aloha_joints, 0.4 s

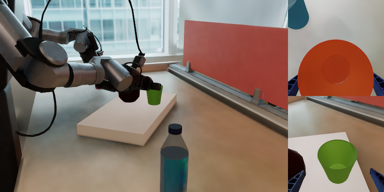R joints -41 -36 41 -78 104 -16 59, 559 -29 140, 66 67 -34, 71 -71 0, 103. L joints -20 57 -20 -90 27 73 15, 420 490 63, 35 42 -84, 77 -64 0, 103. Camera 195 -1119 467, 29 91 -31, 95 -30 -1
[-0.352, 0.994, -0.344, -1.579, 0.473, 1.280, 0.260, 1.00, -0.714, -0.630, 0.721, -1.364, 1.819, -0.288, 1.032, 0.99]

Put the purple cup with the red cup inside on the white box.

[-0.368, 0.973, -0.358, -1.516, 0.462, 1.240, 0.277, 0.61, -0.714, -0.630, 0.721, -1.364, 1.819, -0.288, 1.032, 1.00]
